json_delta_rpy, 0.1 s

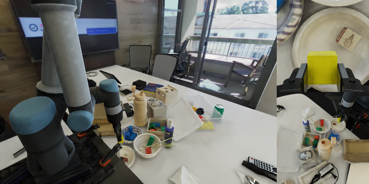R 279 -30 136, 3 -6 -100, -48 -88 4, 27. Camera -10 -479 645, 62 64 -44, 71 -70 -2

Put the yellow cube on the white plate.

{"arm": {"position": {"x": -0.1, "y": 0.2, "z": -6.0}, "grip": 0.20}}
